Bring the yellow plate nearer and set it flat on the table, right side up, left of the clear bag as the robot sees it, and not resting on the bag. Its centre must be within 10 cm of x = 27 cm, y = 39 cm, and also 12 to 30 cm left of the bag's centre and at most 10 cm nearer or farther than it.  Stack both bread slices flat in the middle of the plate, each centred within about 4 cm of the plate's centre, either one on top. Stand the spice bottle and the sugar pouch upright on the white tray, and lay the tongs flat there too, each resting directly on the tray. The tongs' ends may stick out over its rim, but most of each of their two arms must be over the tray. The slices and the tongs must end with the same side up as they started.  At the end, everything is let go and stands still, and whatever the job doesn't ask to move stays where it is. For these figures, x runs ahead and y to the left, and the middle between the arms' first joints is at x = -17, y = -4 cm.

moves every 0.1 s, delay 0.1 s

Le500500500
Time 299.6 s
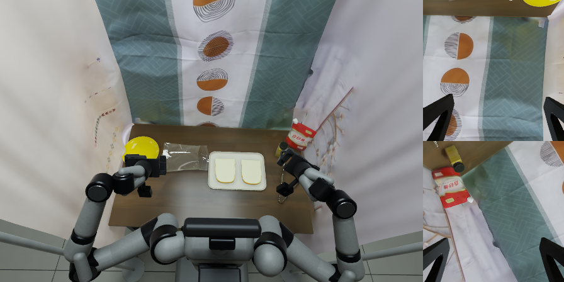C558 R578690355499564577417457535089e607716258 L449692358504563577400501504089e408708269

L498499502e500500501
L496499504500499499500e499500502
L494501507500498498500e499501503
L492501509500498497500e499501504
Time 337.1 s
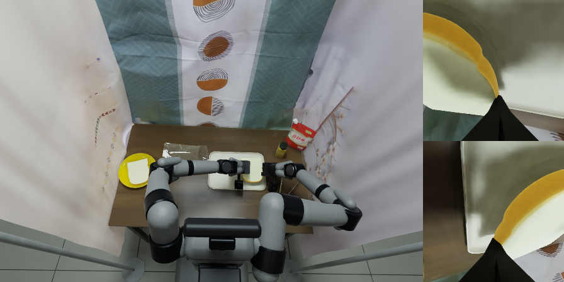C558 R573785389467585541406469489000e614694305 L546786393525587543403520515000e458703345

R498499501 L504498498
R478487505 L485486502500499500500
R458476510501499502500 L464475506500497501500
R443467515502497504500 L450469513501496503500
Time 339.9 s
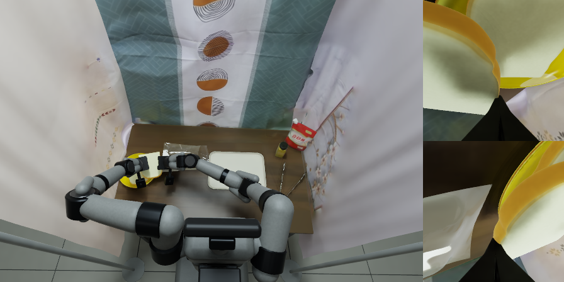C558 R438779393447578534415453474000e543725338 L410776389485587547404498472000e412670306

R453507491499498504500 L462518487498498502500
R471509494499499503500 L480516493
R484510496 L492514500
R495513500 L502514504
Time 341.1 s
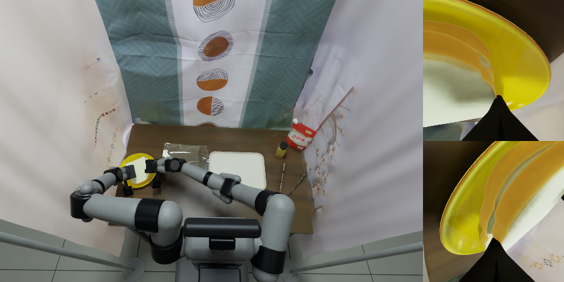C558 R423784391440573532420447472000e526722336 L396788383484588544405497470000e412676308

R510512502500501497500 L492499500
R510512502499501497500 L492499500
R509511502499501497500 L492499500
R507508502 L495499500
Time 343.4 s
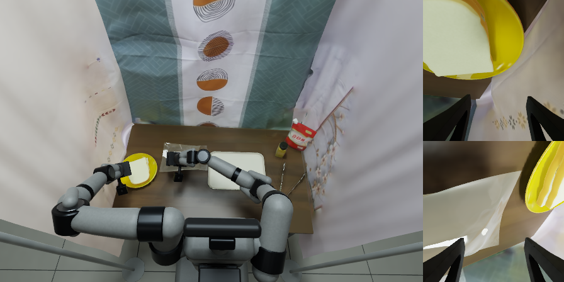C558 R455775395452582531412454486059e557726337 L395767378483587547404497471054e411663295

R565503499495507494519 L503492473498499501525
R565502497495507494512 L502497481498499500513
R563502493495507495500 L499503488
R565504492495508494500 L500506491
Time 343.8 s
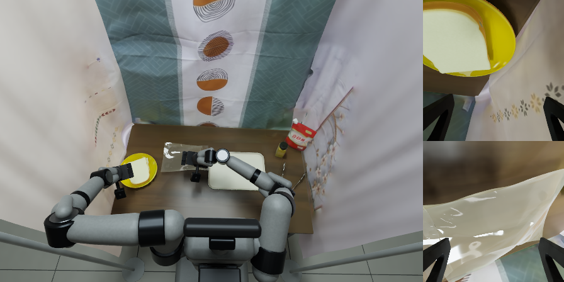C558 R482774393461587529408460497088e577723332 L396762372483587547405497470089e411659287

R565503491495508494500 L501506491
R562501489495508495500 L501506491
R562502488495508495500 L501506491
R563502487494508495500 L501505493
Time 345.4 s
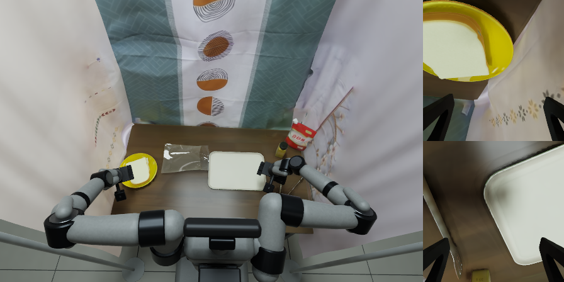C558 R578775372496599512409492540089e616681300 L396764370482588545405496469089e411659287

R559499487495508496500
R543509491496506498500
R526518494498504499500
R507516496
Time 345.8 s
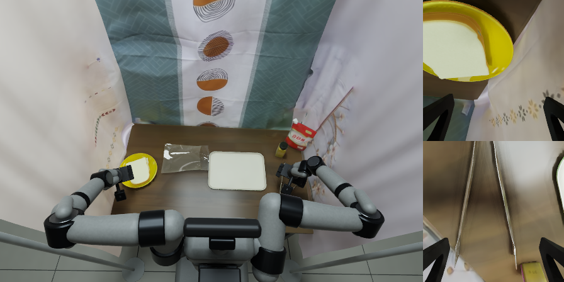C558 R602774368504600507413500549089e616675296 L396764370482588545405496469089e411659287

R497509496
R495502500
R496501500
R496502500
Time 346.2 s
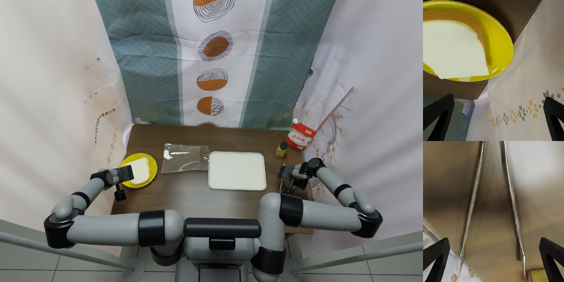C558 R604778367505600505413501550089e616677297 L396764370482588545405496469089e411659287

R497502499
R498501499
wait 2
R499509494
R499516490500501501500
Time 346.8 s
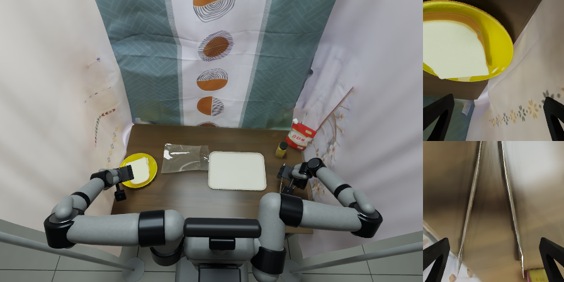C558 R604778367504600506413501550089e616677297 L396764370482588545405496469089e411659287

R500522491
R501523495
R502522500
R501521501
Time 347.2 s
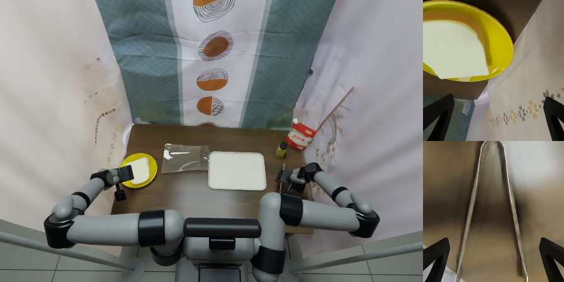C558 R603786365503600506413500550089e616681298 L396764370482588545405496469089e411659287

R501519501500500499495
R501516503500500499495
R502508504
R502502503
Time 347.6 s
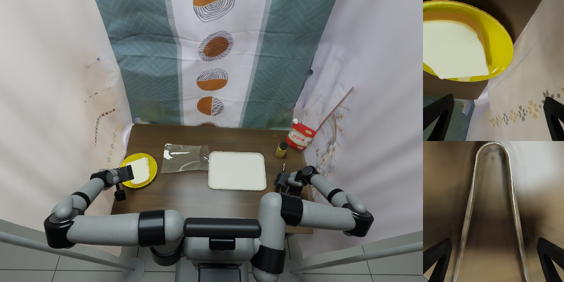C558 R603794365503600505413500550084e616687299 L396764370482588545405496469089e411659287

R503499502501500499460
R503499501501500499460
R503499501501501500460
R502500501500501500460
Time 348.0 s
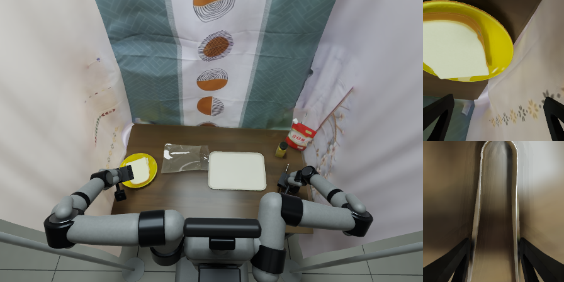C558 R603794365503600505413500550042e616687299 L396764370482588545405496469089e411659287

R502500501500500500466
R502500500500500499480
R502500500500500499480
R500500500500500500480
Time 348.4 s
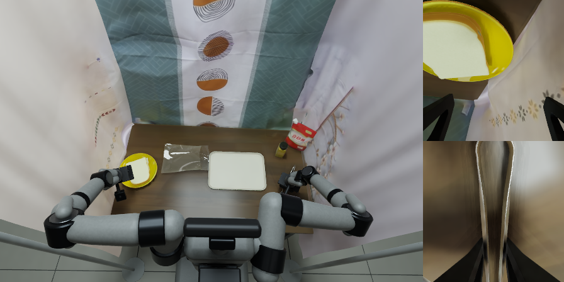C558 R603794365503600506413500550021e616687299 L396764370482588545405496469089e411659287

R500484500
R500468500
R502474501
R503487502
R500498498
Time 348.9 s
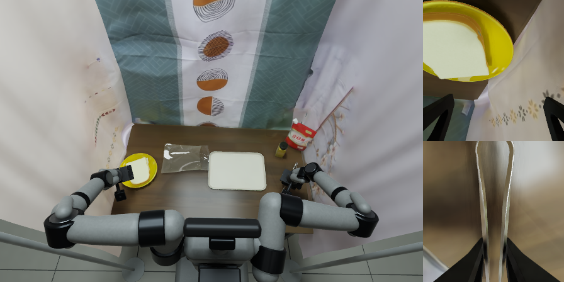C558 R603786367503600507414499550020e616682298 L396764370482588545405496469089e411659287

R499500497
R498500497
R498500498
R498501498
hold
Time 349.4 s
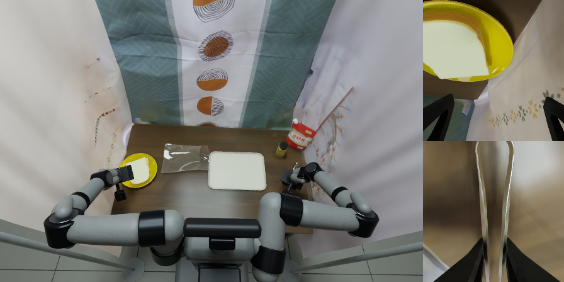C558 R604786366504600507414500551020e616682298 L396764370482588545405496469089e411659287

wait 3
R480500510500506500490
R460500520500512500490
R444499529501514502490
R446497531502514501490
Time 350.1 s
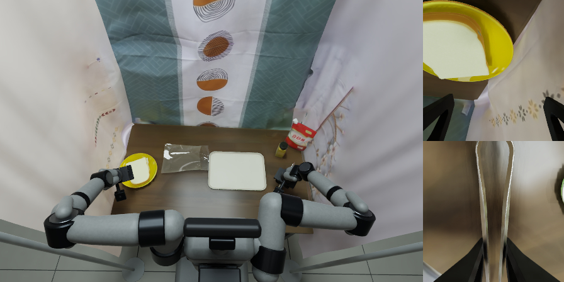C558 R594787369504600504420501560020e616685300 L396764370482588545405496469089e411659287

R450498526502514500490
R448499520501514501490
R446499514501514501490
R446498512501514501490
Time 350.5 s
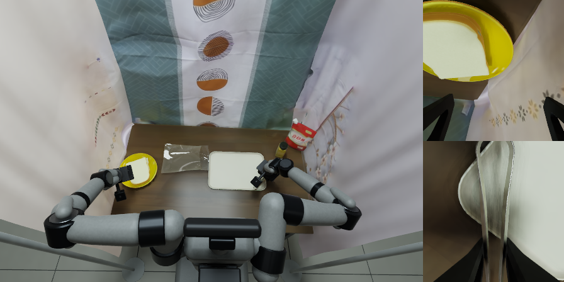C558 R577787377506600504433501574020e613694306 L396764370482588545405496469089e411659287

R444497506501513501490
R445498502502514500490
R444499495501514501490
R443498493501514501490
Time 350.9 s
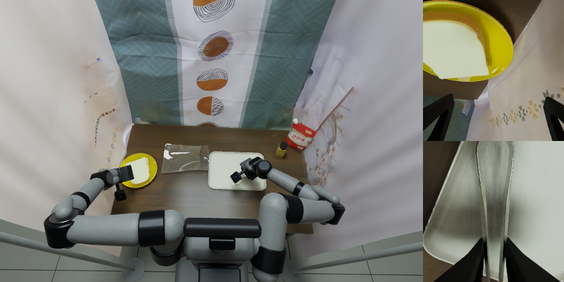C558 R553787379507600503453501588020e606707313 L396764370482588545405496469089e411659287

R450500494501512501490
R455503495501510501490
R474506500502507500490e482506515
R488511501501503500490e490499511
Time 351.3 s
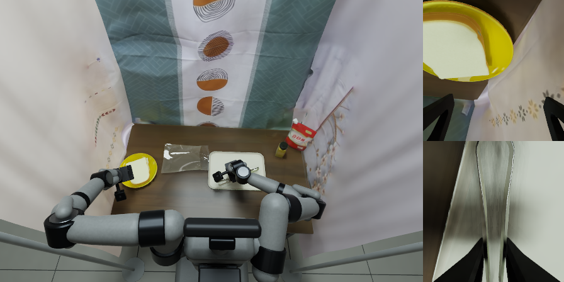C558 R536787377506600502466500594020e598716319 L396764370482588545405496469089e411659287

R500509508503502500490
R503510510503502500490
R503508506
R501502505
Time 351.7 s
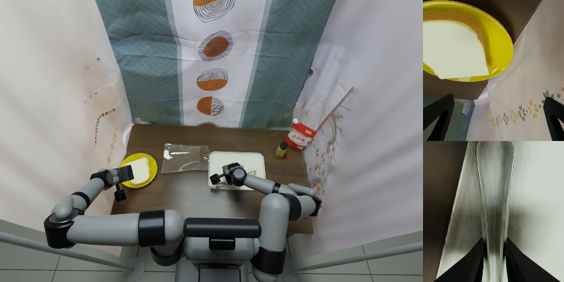C558 R533793375506600501468501595021e595717321 L396764370482588545405496469089e411659287

R501501505502501500540
R500501504502501500540
R500500504502501500540
R500500505502500500534
